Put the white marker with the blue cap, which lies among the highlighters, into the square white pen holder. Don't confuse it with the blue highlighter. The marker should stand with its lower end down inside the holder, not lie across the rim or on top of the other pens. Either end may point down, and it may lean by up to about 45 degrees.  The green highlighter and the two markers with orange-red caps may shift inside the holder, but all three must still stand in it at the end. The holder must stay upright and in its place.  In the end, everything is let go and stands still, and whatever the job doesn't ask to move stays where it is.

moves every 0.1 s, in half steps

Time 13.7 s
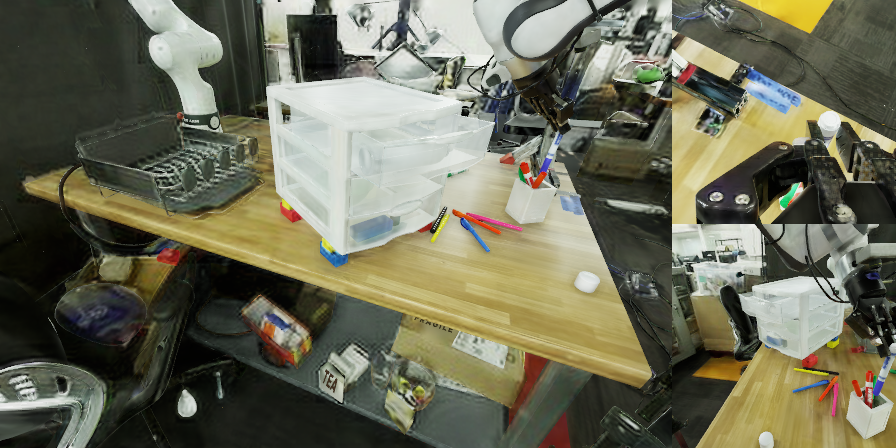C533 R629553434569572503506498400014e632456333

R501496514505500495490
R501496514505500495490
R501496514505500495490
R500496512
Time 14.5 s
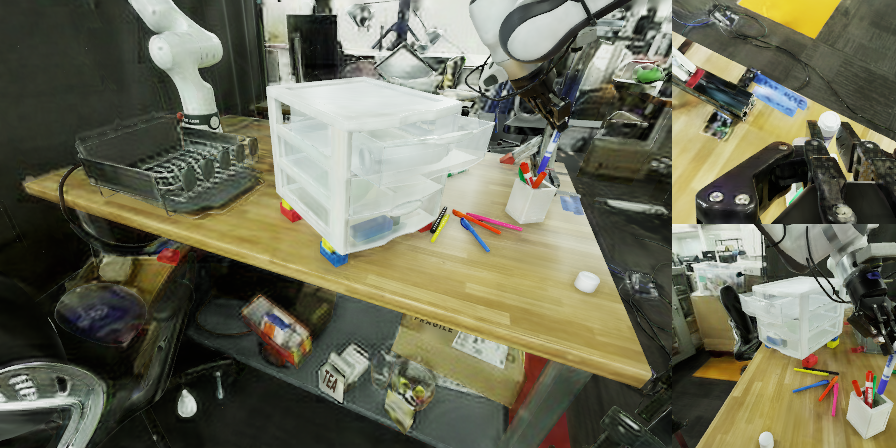C533 R629552436571571504506500400014e631456334

hold
hold
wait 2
R502522498
R502544500
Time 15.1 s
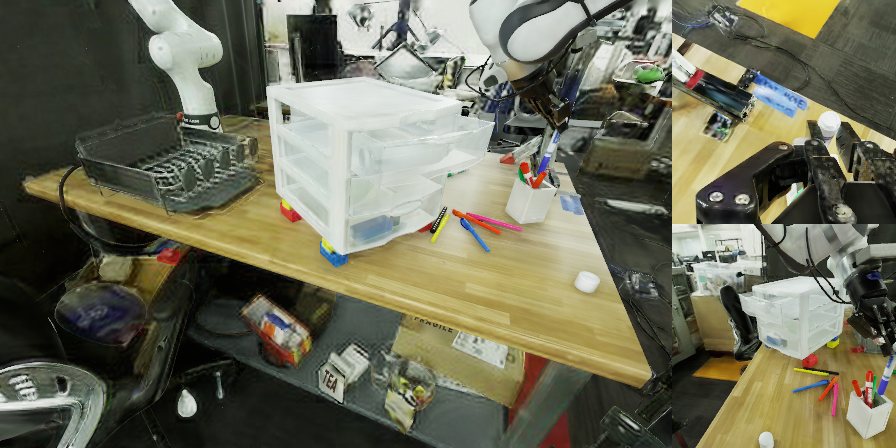C533 R629553436571570504505500400014e631457334

R500570502
R499584504
R496576509
R494566509
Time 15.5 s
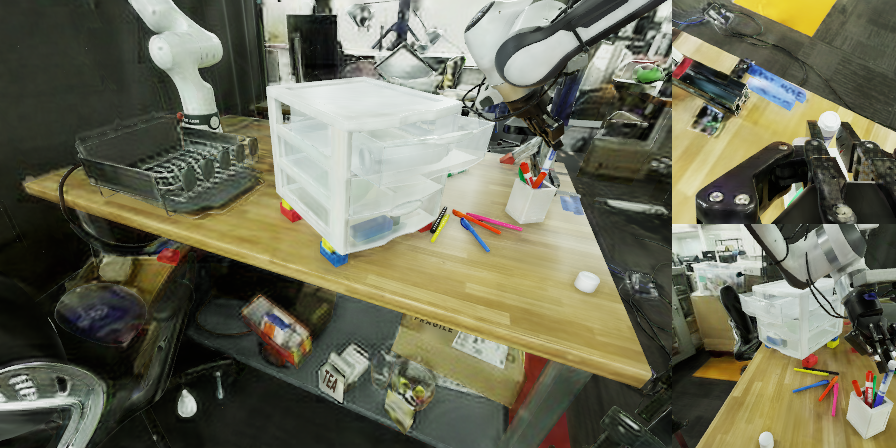C533 R630564436571570503505499400014e630461337

R492552510
R490544510
R492536510
R492526510
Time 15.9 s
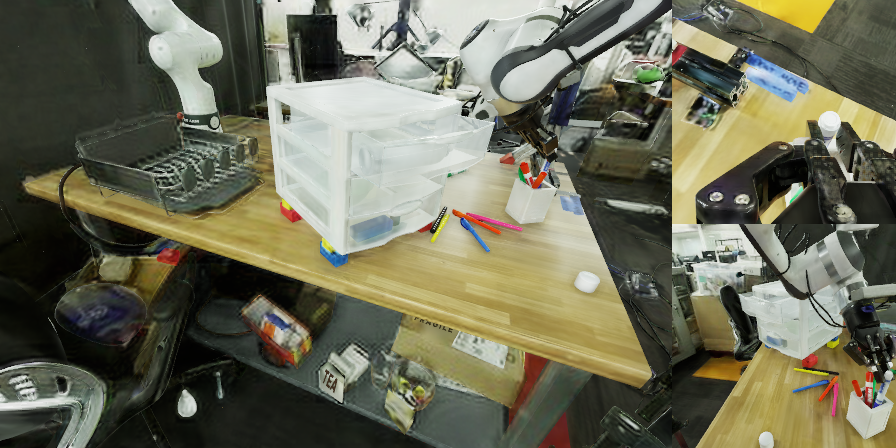C533 R629570436572570503505499400014e630465339

R494522509
R496520509
R496520509
R498522509
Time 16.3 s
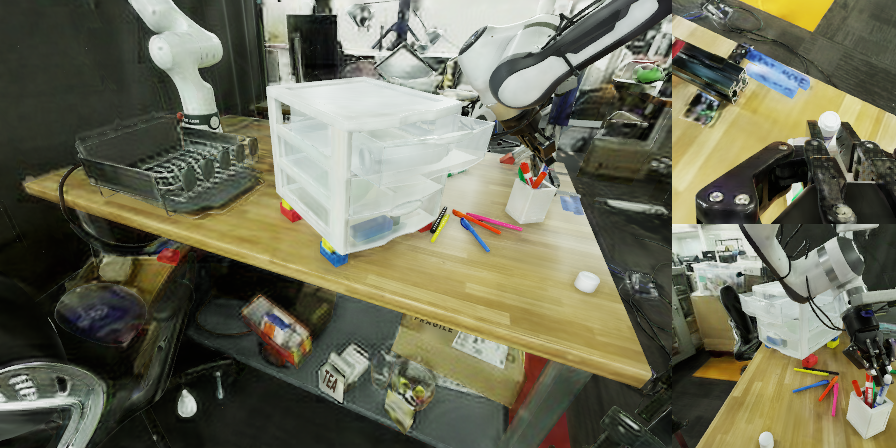C533 R629573436571570503505499400014e630466340

R497524507
R495520507
R495514507
R495508507
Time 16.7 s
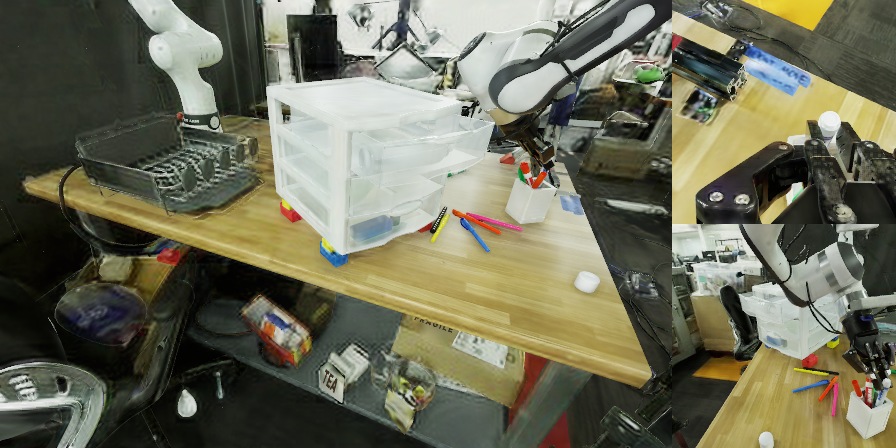C533 R630575436571570503505499400014e630468341

R496506509
R495504507
R497504507
R498502502
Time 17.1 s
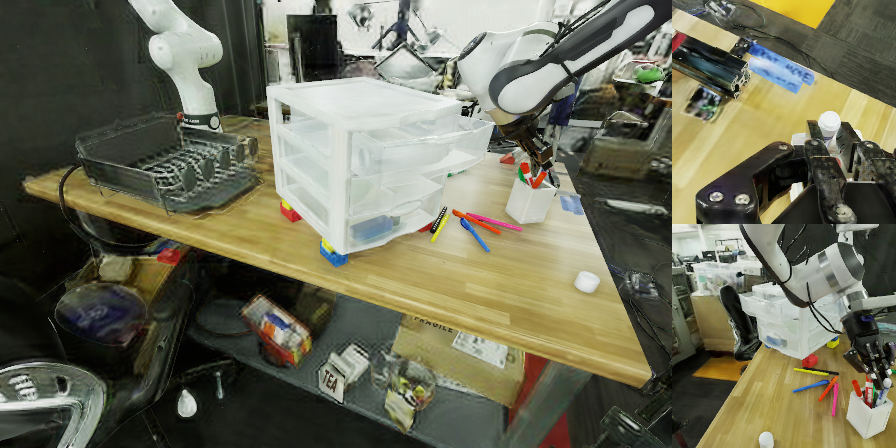C533 R629575437571570504505500400014e630468341

R498502500
hold
hold
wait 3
R500500500498500500525
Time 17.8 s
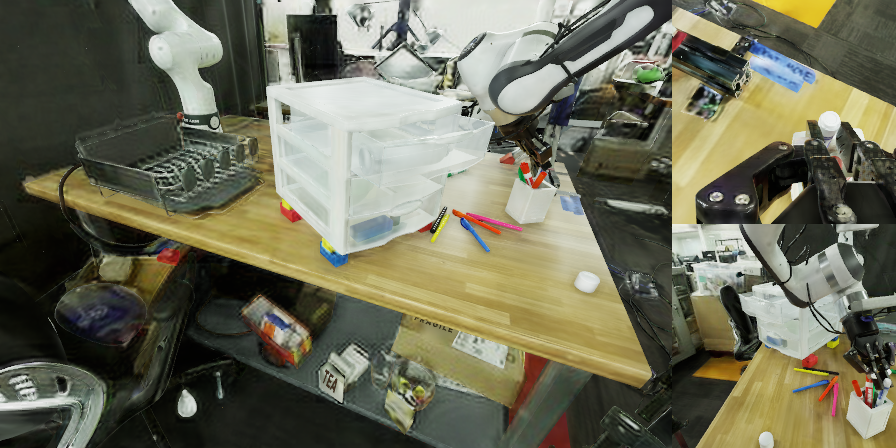C533 R629575437571571504506500400014e630468341

R500500500498500500525
R500500500498500500524
R500500500498500500515
R500500500498500500506
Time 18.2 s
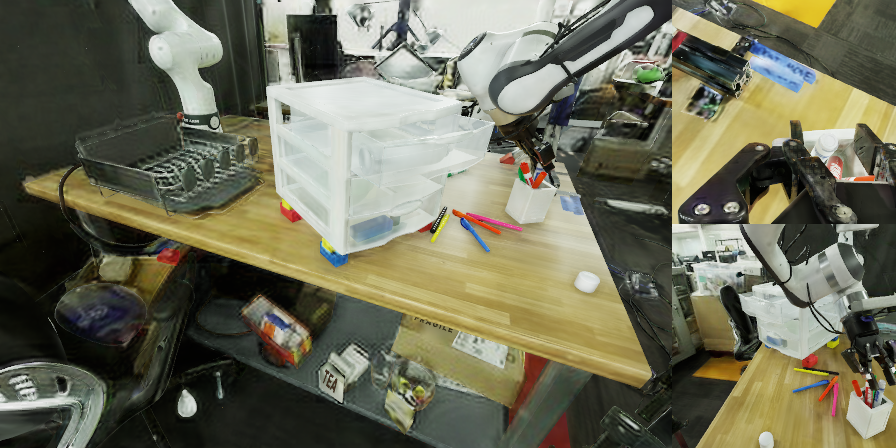C533 R629575437571571504506500400039e630468341

hold
hold
hold
hold
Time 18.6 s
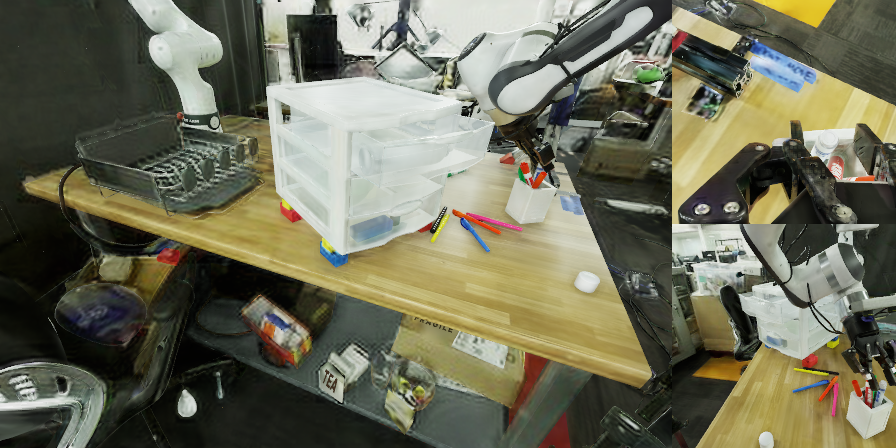C533 R629576437571571504506500400039e630468341

hold
hold
hold
R493476495
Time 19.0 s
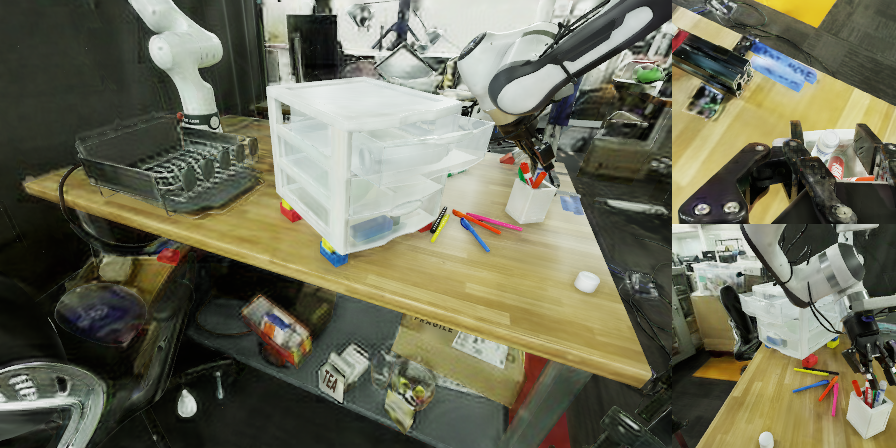C533 R629575437571571504506500400039e629468341

R485454495
R476410495500502500540
R470372492500500500540
R471348490500500500540
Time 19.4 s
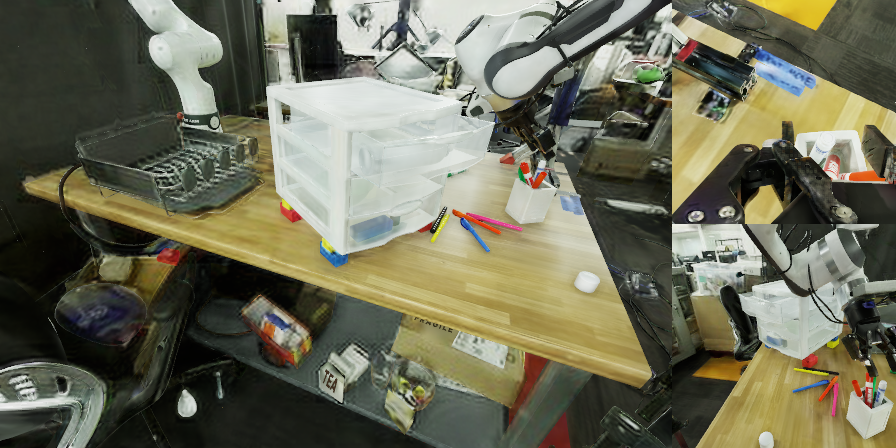C533 R626566438571571504506500400055e628465339

R475342487500500500533
R487386484500500500524
R495434485500500500515
R503476485500500500506
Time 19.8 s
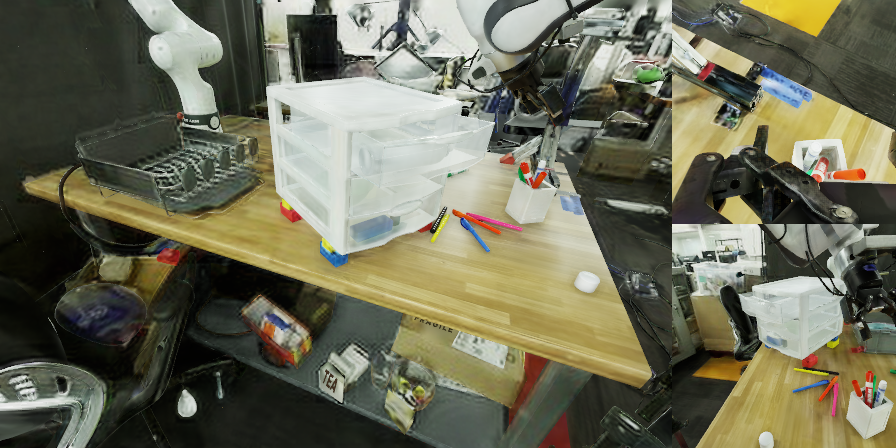C533 R623549439570571505506501400083e627458335

R505498485
R507502484
R505500487
R506496489
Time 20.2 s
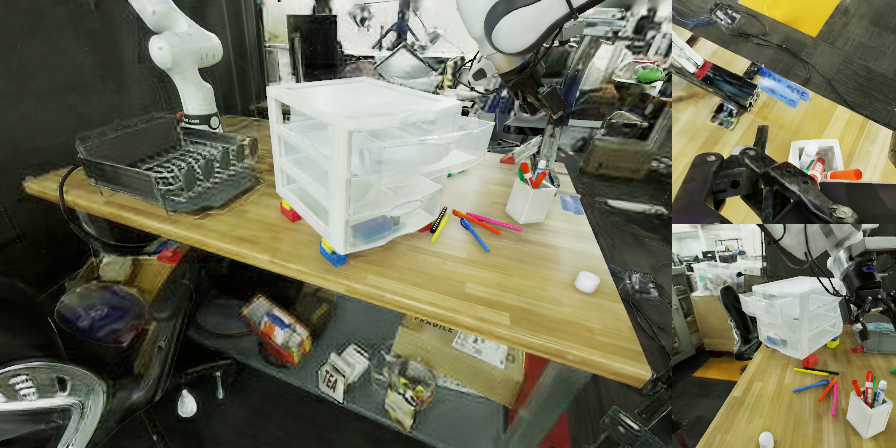C533 R623549437571571504506499400083e627458335

R505494493
R503492493
R499492496
R498496498
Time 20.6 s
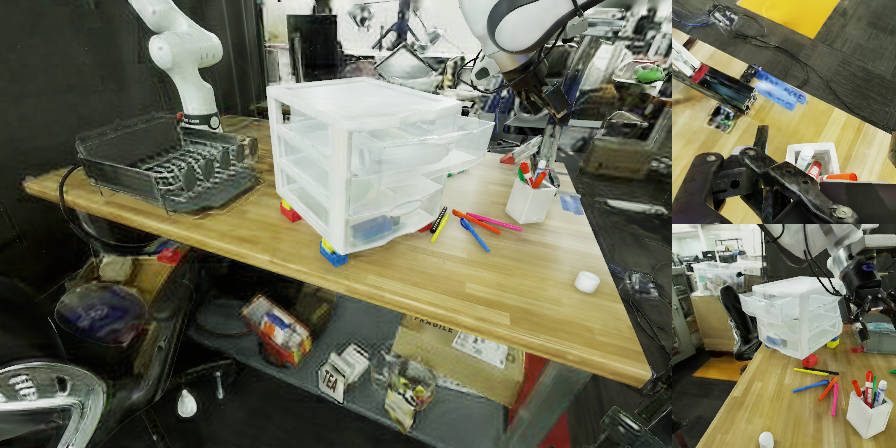C533 R624548436571570504506499400083e628457334

hold
R496504503
R498506502
R499506504
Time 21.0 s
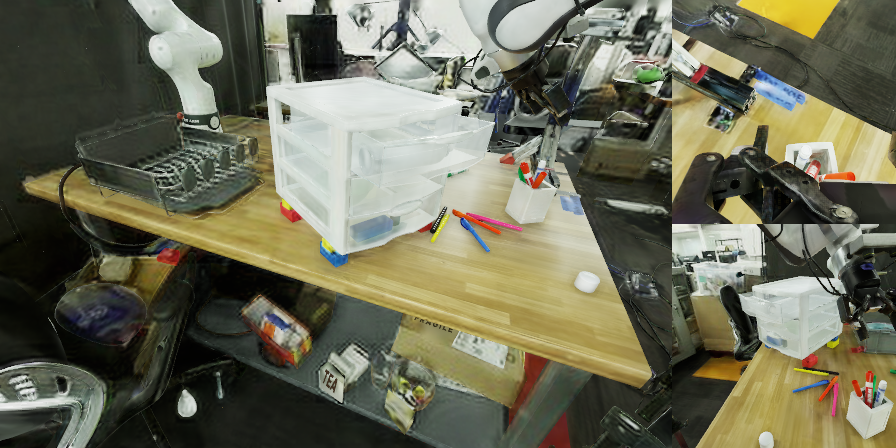C533 R624548436571570504506500400083e628457334

R499504504
R499502504
R499502504
R499502504
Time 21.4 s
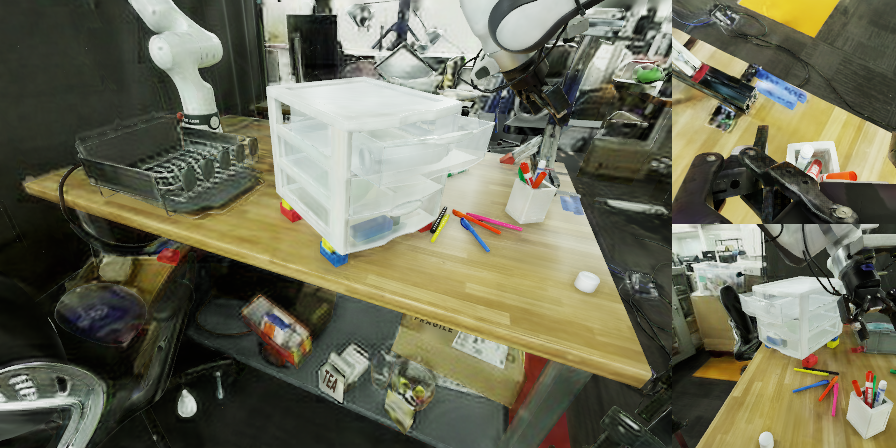C533 R624548436571571504506500400083e628457334

hold
hold
hold
hold
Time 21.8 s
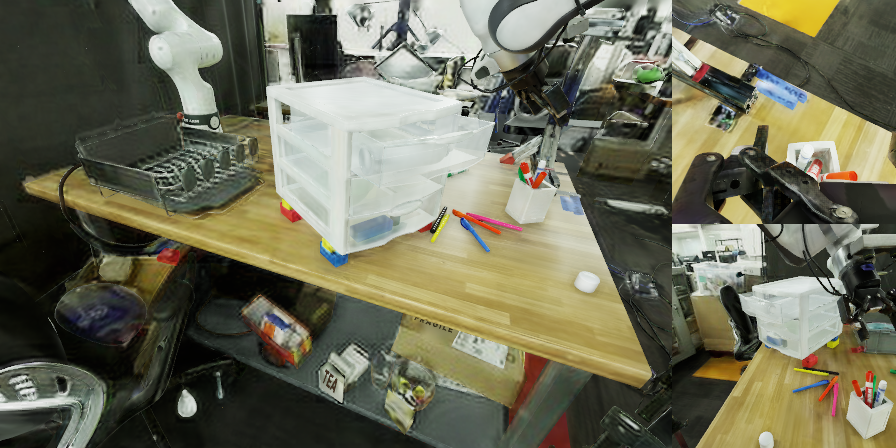C533 R624548436571571504506500400083e628457334

hold
hold
hold
hold
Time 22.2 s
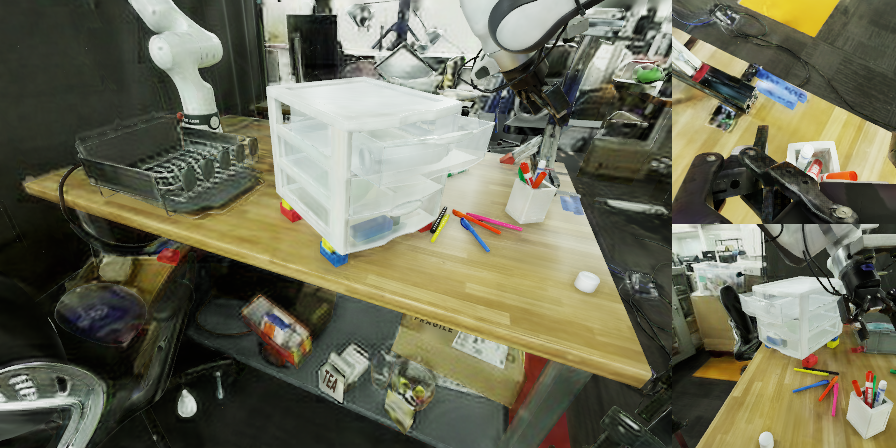C533 R624548436571571504506500400083e628457334

hold
hold
hold
hold
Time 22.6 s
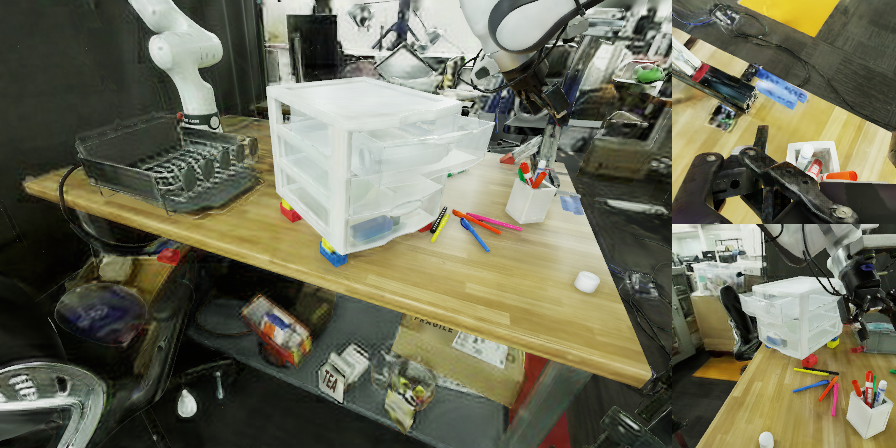C533 R624548436571571504506500400083e628457334

done
